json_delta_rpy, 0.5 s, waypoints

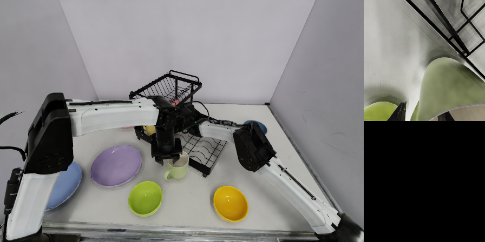R 455 138 62, -1 97 -24, -100 -1 -3, 90. L 258 56 85, 1 -1 -100, 16 -99 1, 37. Camera -90 4 591, 76 0 -66, 2 -100 1

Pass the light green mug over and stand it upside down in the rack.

{"right": {"position": {"x": -1.5, "y": -57.8, "z": 0.7}, "rotation": {"roll": -3.0, "pitch": 2.9, "yaw": -1.2}, "grip": 0.93}, "left": {"position": {"x": -1.1, "y": 1.0, "z": -1.8}, "rotation": {"roll": 0.0, "pitch": 0.4, "yaw": 0.0}, "grip": 0.00}}
